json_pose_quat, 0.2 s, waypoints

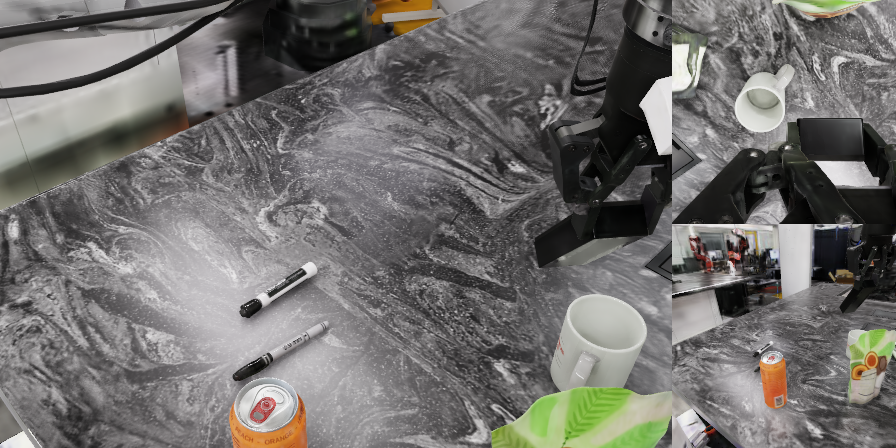R 544 -227 298, 4 6 -100, -86 51 0, 47. Camera 112 -432 650, 46 61 -65, 80 -60 0
{"arm": {"position": [0.544, -0.227, 0.298], "rotation": [0.031, -0.495, 0.868, 0.015], "gripper": 0.047}}

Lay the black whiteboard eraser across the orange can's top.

{"arm": {"position": [0.433, -0.200, 0.258], "rotation": [0.146, -0.522, 0.833, 0.108], "gripper": 0.007}}
